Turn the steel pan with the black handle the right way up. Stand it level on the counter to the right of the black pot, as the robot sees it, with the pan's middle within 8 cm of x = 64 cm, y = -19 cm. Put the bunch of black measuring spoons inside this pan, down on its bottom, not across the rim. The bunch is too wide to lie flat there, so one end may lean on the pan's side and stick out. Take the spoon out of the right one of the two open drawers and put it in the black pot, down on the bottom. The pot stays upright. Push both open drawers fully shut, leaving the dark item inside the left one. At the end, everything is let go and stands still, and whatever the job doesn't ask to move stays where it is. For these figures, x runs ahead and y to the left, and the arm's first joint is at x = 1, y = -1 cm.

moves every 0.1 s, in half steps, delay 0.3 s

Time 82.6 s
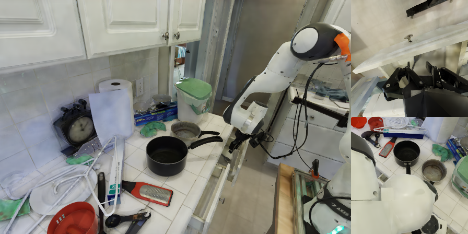C530 R599672449488598514425501434054e618512394

hold
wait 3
R491518499503506502500
R482536498504514505500
R478554500504514508500
R484566506503512507500
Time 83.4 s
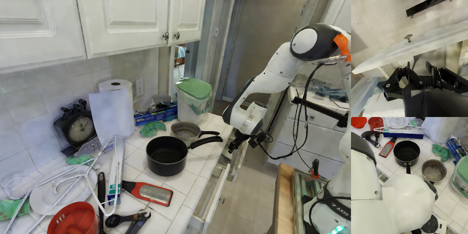C530 R599672449489598515424501435054e619514395

R491568513501508506500
R493564517
R493550517
R493540517
R494532516
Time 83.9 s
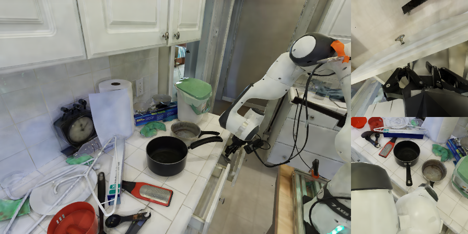C530 R596680448488598518418500443054e625522402

R494526516
R497522512
R498522511
R498522511
R498522511
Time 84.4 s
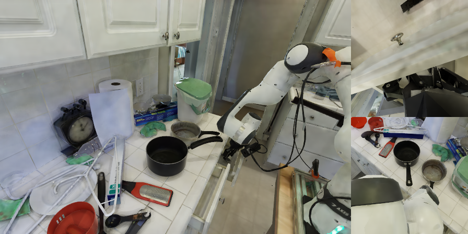C530 R595687450487598518418500443054e626529405

R499516509
R500512507
R503506507
R503504507
R501502506
